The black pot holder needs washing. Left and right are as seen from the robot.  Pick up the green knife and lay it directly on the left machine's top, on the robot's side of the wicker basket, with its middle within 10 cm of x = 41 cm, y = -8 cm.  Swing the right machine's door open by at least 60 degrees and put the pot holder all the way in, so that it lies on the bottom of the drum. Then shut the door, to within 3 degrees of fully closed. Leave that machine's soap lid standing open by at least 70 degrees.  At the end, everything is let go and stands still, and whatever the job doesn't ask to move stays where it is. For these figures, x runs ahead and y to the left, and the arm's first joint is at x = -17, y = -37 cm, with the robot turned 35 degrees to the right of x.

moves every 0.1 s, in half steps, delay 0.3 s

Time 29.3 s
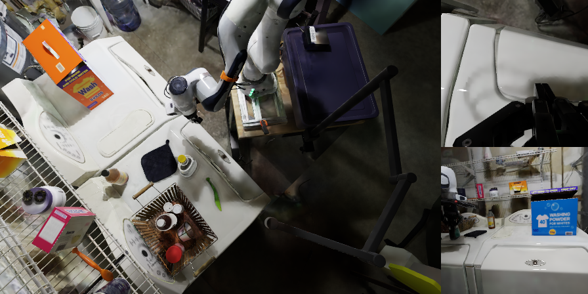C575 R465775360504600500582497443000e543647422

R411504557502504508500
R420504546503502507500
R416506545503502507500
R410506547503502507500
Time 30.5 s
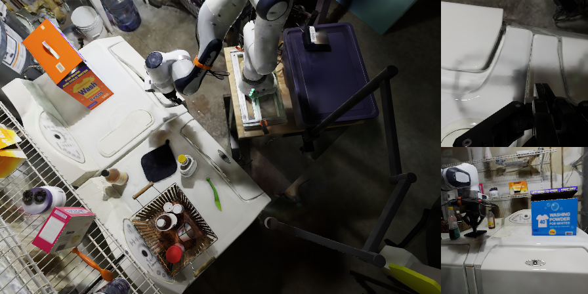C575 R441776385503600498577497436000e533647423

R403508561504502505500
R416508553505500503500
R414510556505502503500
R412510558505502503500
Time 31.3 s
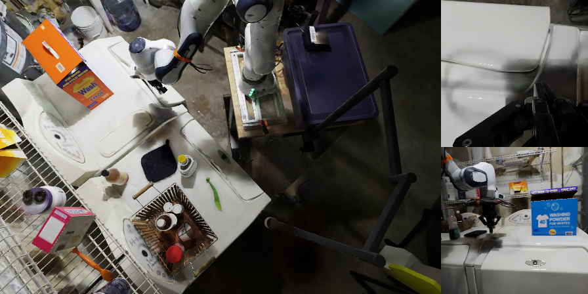C575 R423778400501600497573497432000e521650424

R409510567507502500500
R421510559507502500500
R419512559507502500500
R415514561506502499500
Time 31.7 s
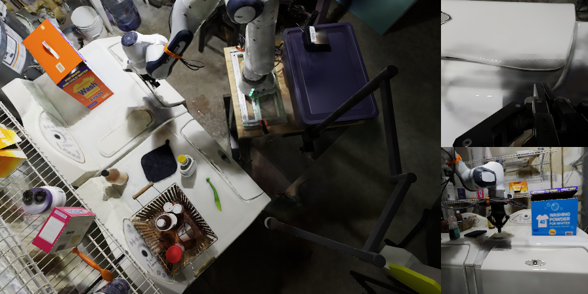C575 R414778408500600497571498430000e515652425

R409516570506502499500
R422514557
R422524557504502501500
R421532556
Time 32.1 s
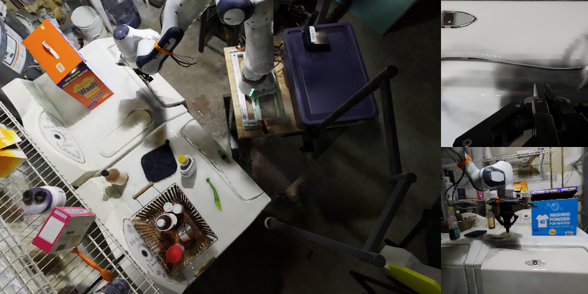C575 R405779416501600498569498428000e508655426

R426534552504502501500
R427550550
R433558545
R438562536
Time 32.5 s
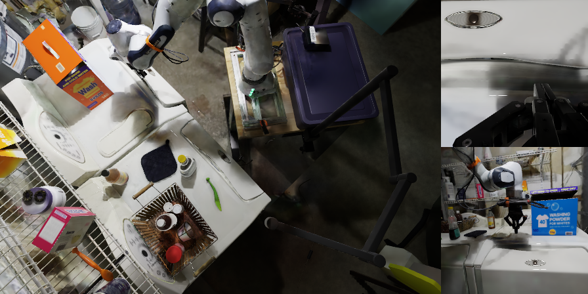C575 R397781424500600498568498426000e501659428

R448548526
R453544522
R455538518
R457536518
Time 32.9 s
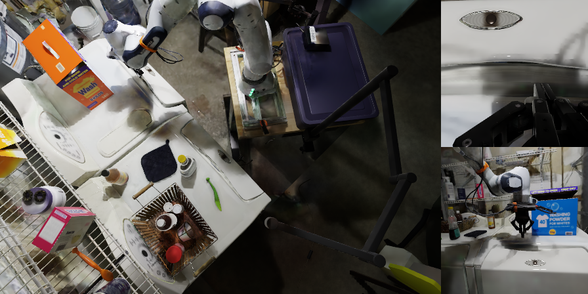C575 R391788430502600498567498426000e494664429

R460534517504498505500
R463532517504498505500
R464530515504498505500
R466528516504498505500
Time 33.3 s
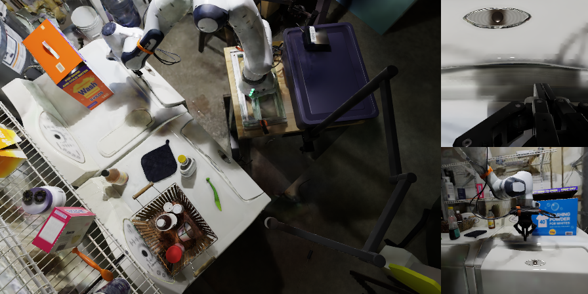C575 R388792431503600498567497426000e490667429

R466528516
R466526516
R469522515
R470518514
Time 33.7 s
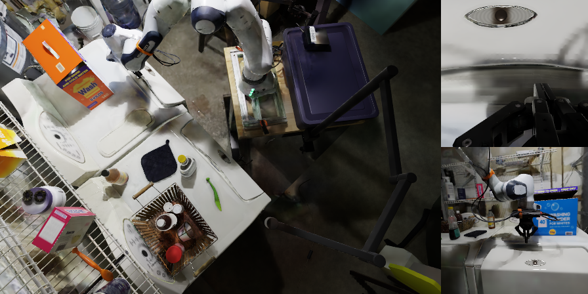C575 R387795432503600499567497426000e488669430

R472514513
R474512511502498504500
R474510511
R475510510
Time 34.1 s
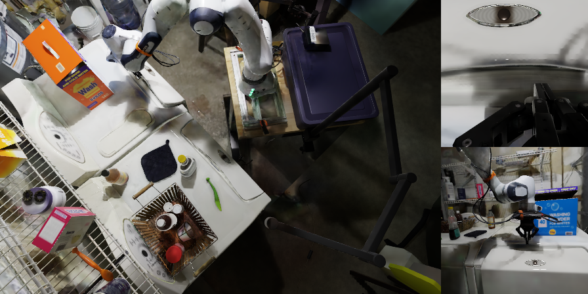C575 R386797433503600499567497426000e487670430

R478510507
R487510506
R492506505
hold
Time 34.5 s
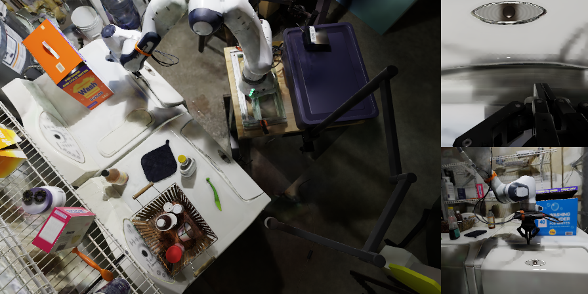C575 R384798434502600499567498426000e486671430

hold
R502496497
R502496497
R504496498
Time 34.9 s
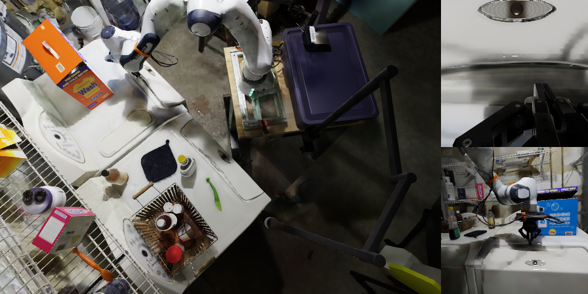C575 R383799434501600500568499426000e485673430

R504498501
R504498501
R504498501
R504498501
R504498498
R504498498
R504498498
R504498501
R504498501
R504498501
R504498501
R504518501
R504540501
R503552499
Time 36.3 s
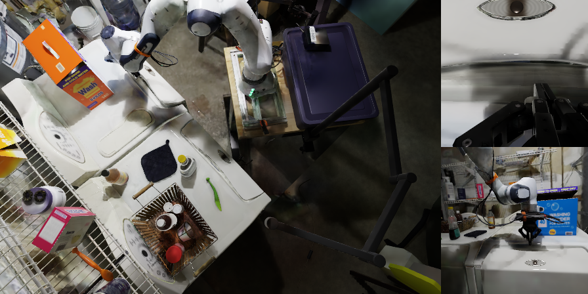C575 R383799434501600500568499426000e484673430

R497560501
R493556500
R490550501
R494540501
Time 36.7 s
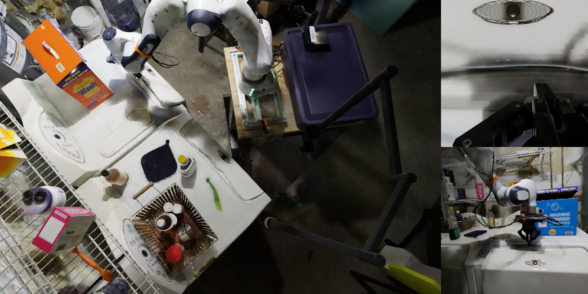C575 R384802434502600500568499426000e484673430

R501534503
R510528507
R518524509
R527522517
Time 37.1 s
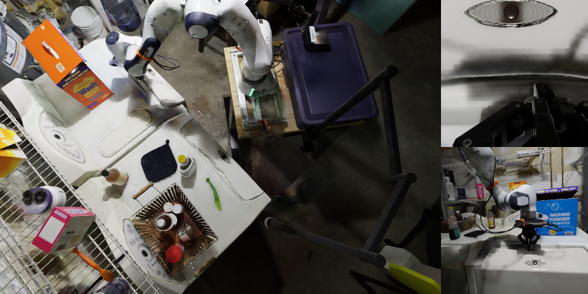C575 R385807434502600500568499426000e482676431

R535518523
R549512532
R562510540
R575504553
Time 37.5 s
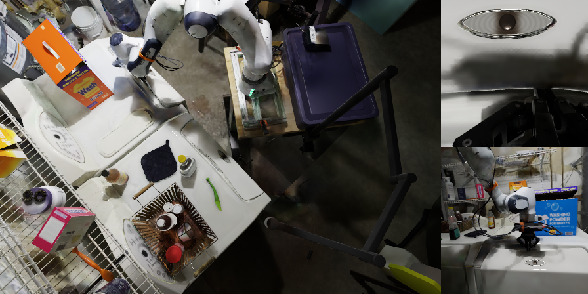C575 R388811435502600500567499426000e482675431

R583502563
R578498560
R577496565501494503500
R575494565501494503500
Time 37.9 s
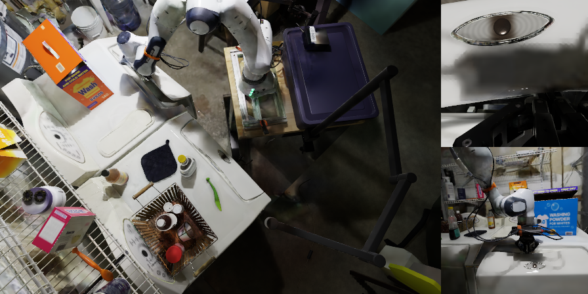C575 R395813440501600500566499425000e485673433

R575494565501494503500
R571492570501494503500
R570492576501494503500
R567492577
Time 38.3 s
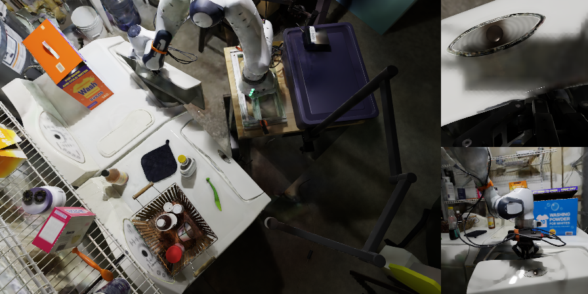C575 R407813450501600500566499425000e490668437

R564494582
R559494586
R553494587
R548494591
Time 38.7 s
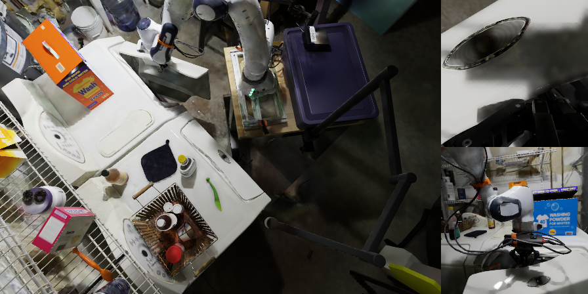C575 R417813460501600500566499425000e494665441

R544494593
R540494593
R535494597
R531494599
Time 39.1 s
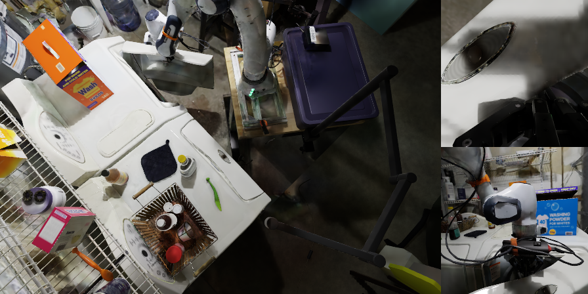C575 R424813471502600500566499425000e497663445

R525494597
R518494600
R512494603
R505496603
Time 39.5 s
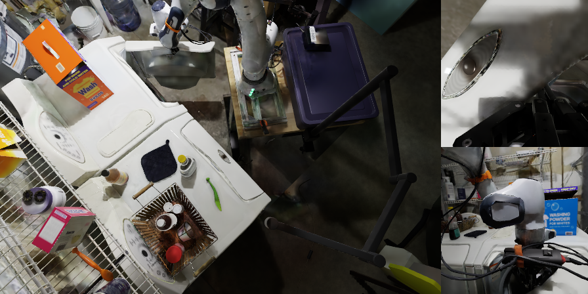C575 R431813484502600500566499425000e500663449

R498500606
R492504607
R488510607
R482512608
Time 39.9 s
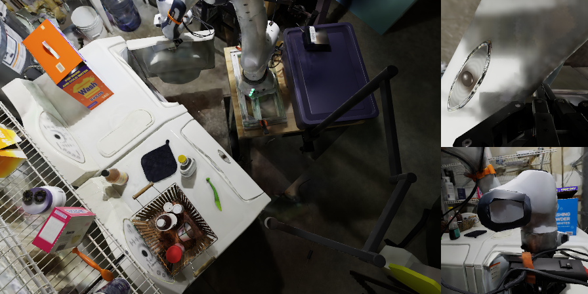C575 R435811500500600501567501425000e502663455

R479514610
R478516593
R476514589
R472514587
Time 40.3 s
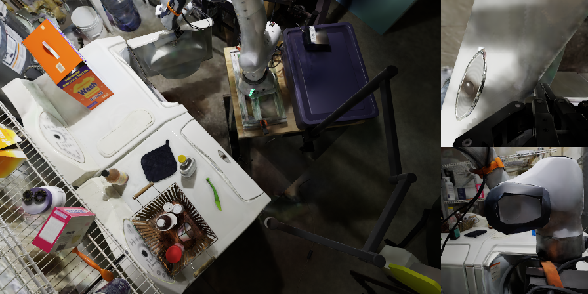C575 R436810514500600502567501425000e502666460

R479500565496496499500
R487488546496496499500
R501460506496496499500
R510434473494496501500
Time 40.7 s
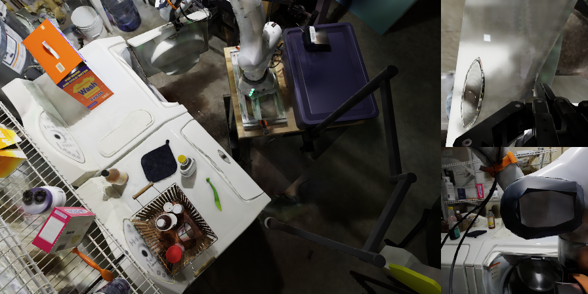C575 R434810524500600502567501425000e501668464

R522402445
R530380424
R526404434
R520438451
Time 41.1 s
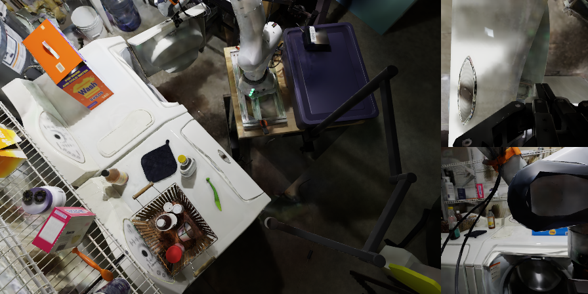C575 R435804526501600501567500425000e504666462

R514472471
R509496487
R501504496
R494504501
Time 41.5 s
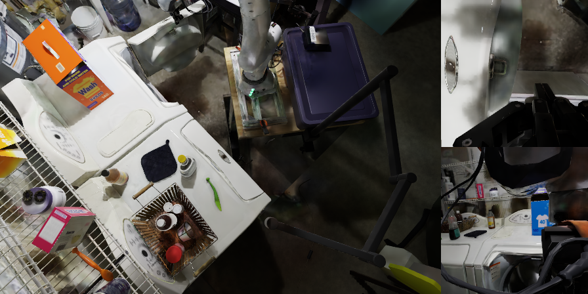C575 R437792519500600501568500427000e511659456

R492500505
R492500505
R494500506
R494500506
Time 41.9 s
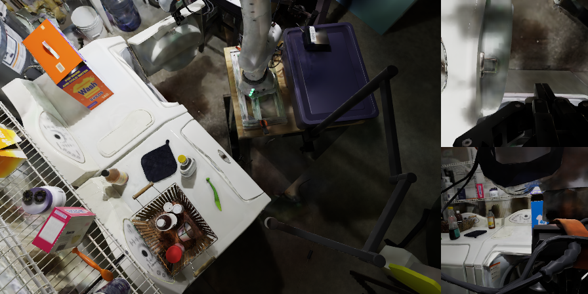C575 R439792517500600500567499426000e512658454

R494500506
R494500506
R495502504
R498504503
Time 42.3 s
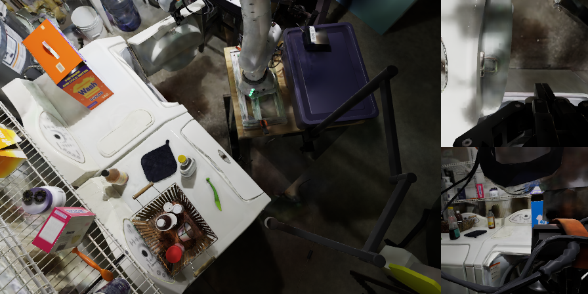C575 R439792517500600500567500426000e512658454

R499504502
hold
hold
hold
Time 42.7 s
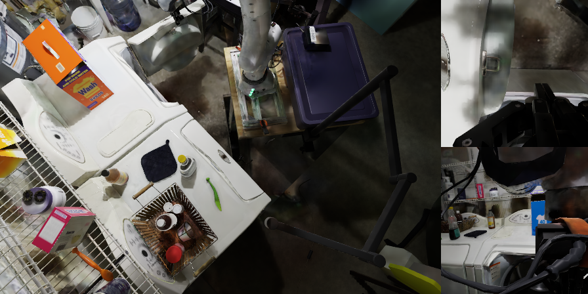C575 R438792517500600500568500426000e511658455

hold
hold
R495490471500500500514
R489482443500500500505
R485474416
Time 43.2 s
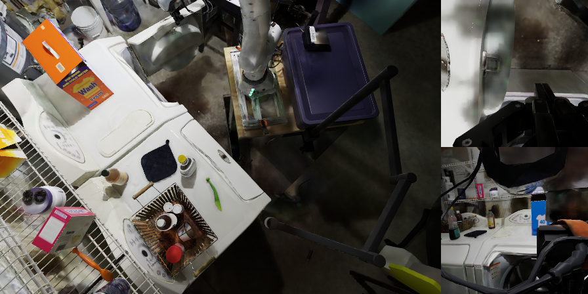C575 R438792517500600499568499427000e511658455

R490472424500504500495
R495468416502506501506
R500466412502506501506
R501464403503506499500
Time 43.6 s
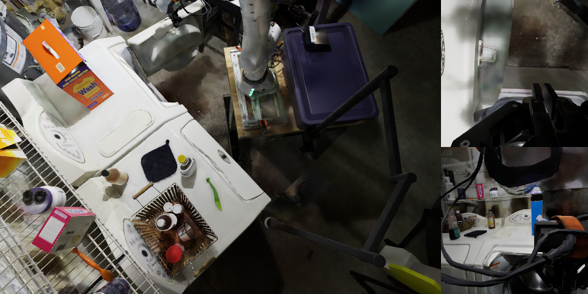C575 R435791512501600499569499428005e511658453

R506468421503506499500
R506468418503506499505
R506468418503504499505
R504466410506504499500
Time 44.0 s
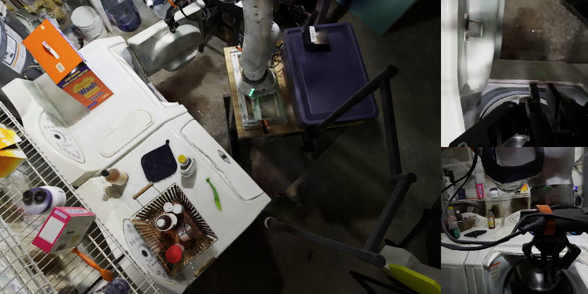C575 R432788500500600498569498428011e513655448

R507470426506504499500
R507470423506504499505
R507468423506504499505
R504466417506506499500
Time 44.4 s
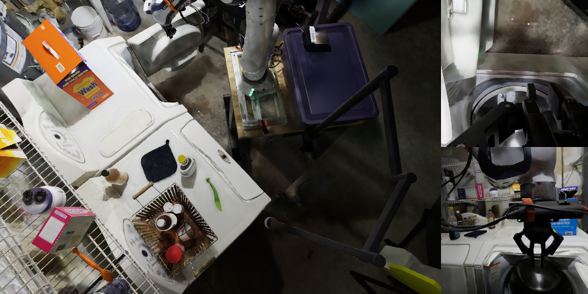C575 R429784488500600497569498428016e516653444

R508472433506506499500
R507472431507504500512
R509472427507504500512
R507470416507504500510
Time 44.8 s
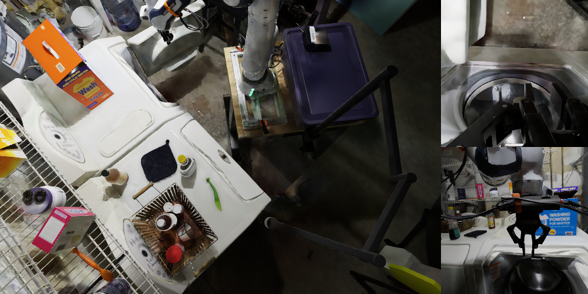C575 R426780475500600497569497428021e519651440

R509474434507504500500
R509474432507504500500
R510476430507506500500
R507476419507506500500
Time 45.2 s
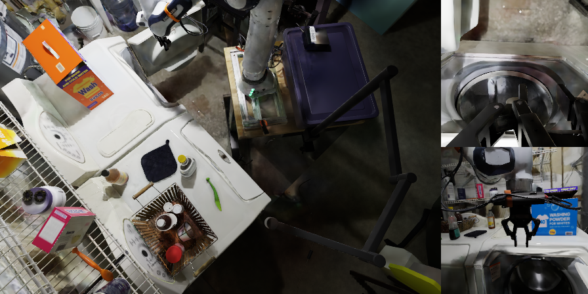C575 R424778465500600497569498428033e521650437

R511480436507506500500
R510482433507504500500
R511482431507504500500
R509482420507504500500
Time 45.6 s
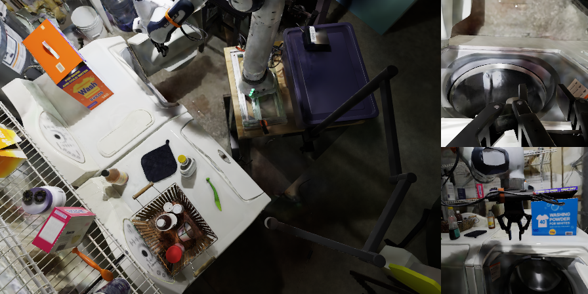C575 R422775452500600497569498428033e523649433

R511486438507504500500
R512486434507504500506
R511488431507504500506
R511488421506504502500
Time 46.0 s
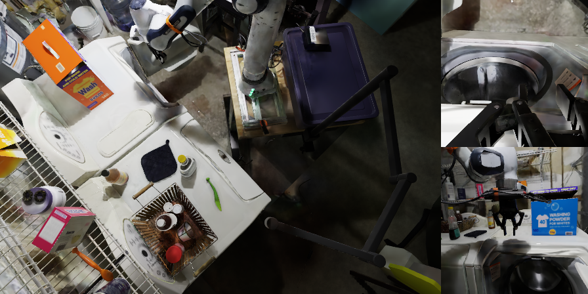C575 R421773440501600497570497428033e524649431

R511490438506504502500
R511490436506504502500
R509490432506504502500
R506490421506504502500
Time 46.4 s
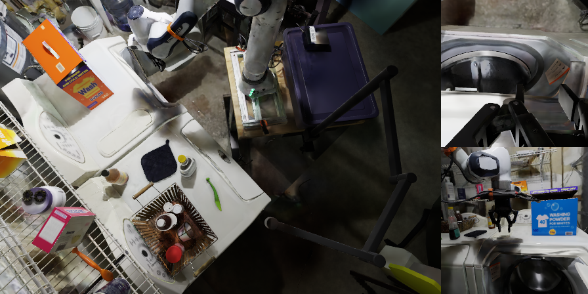C575 R421772430501600497570497429039e525649429

R507490438506504502500
R505490434506504502506
R501490432506504502506
R499490421504504501505
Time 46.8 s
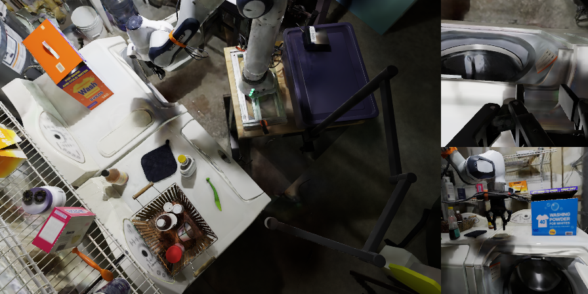C575 R421772418501600497571498430039e525649427

R498494437504504501500
R496496436504504501500
R495500430504504501500
R493500419506504499500
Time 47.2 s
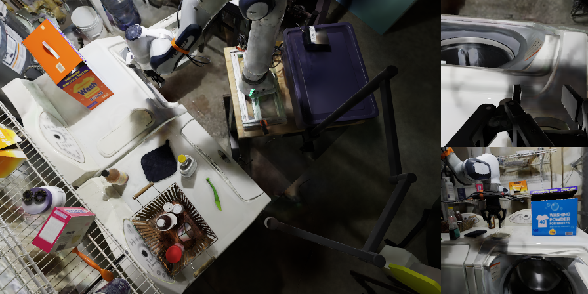C575 R421771406501600497571498430046e525649425

R492502435507504500500
R491502432507504500506
R490502431506504502506
R489500421506502502505
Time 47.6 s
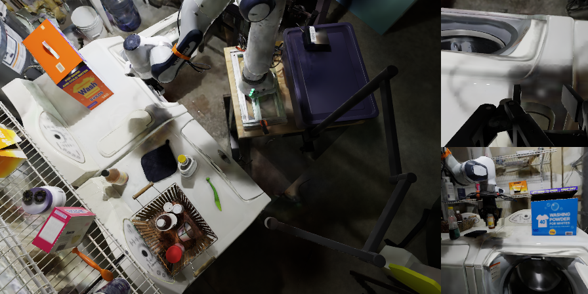C575 R421770395501600497572497430046e523649424

R490500439506502502500
R489500436506502502500
R488502430506504502500
R487502420508504503500
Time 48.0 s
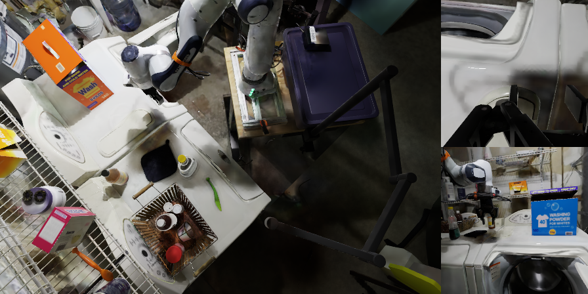C575 R421770383501600497572497431052e520650422

R488502435508504503500
R488502430506502502514
R486502429506502502514
R486500419506504502512
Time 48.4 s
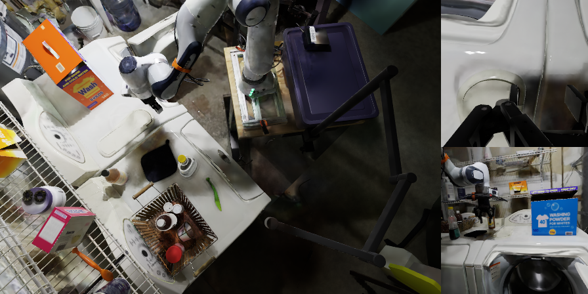C575 R420769371501600497573497432052e517652420

R486500436506504502500
R486502429506504502500
R484502425506504502500
R483500415505504503500
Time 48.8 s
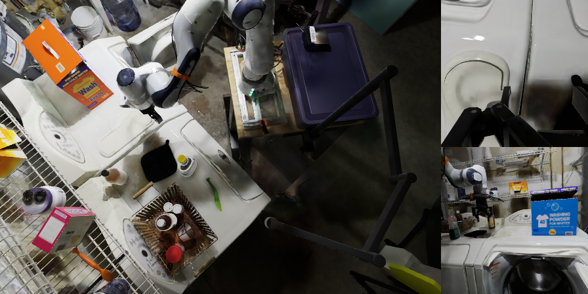C575 R420769358502600497574497432066e512654418

R484502433505504503500
R485506431505502503500
R483510427505502503500
R484512418505504503500
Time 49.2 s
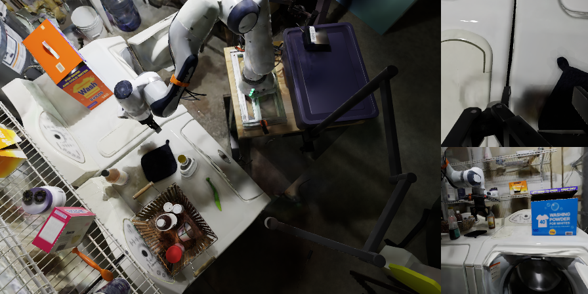C575 R420769347502600498574497433066e507657414

R484522411505504503500
R483532408505504503500
R481532426505504503500
R480542432505504503500
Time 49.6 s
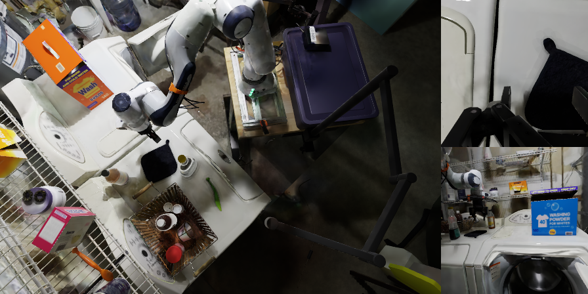C575 R419770335502600498575497434066e502661410

R478552435505506503500
R477542451504506505500
R478550453504506505500
R478552457504506505500
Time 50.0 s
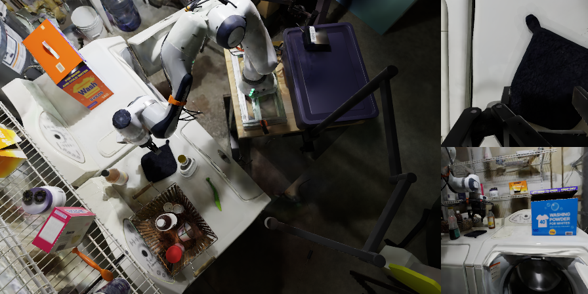C575 R419776324502600498575497434066e496667405

R477550459504506505500
R479538470503506507500
R480532473503506507500
R479526477502506508500
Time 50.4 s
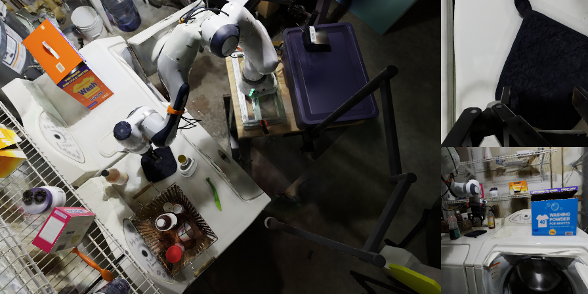C575 R418783317504600499575496434066e491673401

R479524477503506509500
R480522480503506509500
R481520481502506508500
R483518482502506508500
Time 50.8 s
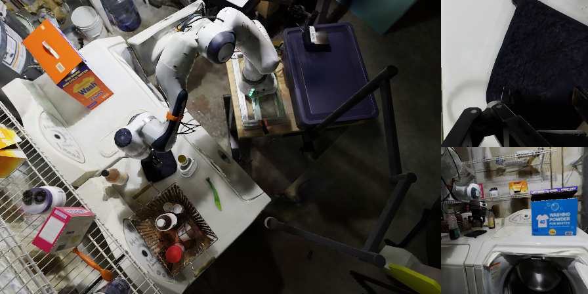C575 R418788314504600499575496434066e489677398

R482518484502506508500
R481516485502506508500
R481516485502504508500
R482510488502504508500
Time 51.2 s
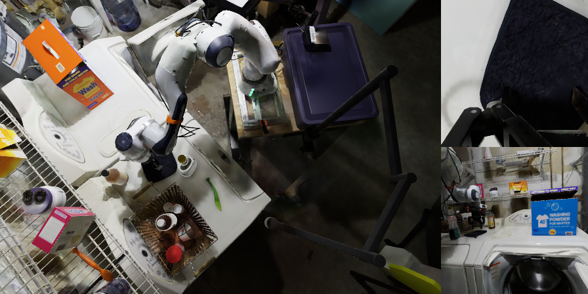C575 R418791311504600499575496434066e487680396

R483506494502504508500
R483502496502506508500
R485500497502506508500
R485500497502506508500
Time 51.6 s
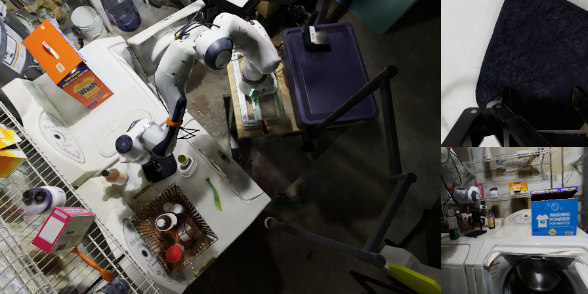C575 R417792310505600499575496434066e487681395

R487502498502506508500
R489502498502504508500
R492502497501502506500
R497502498
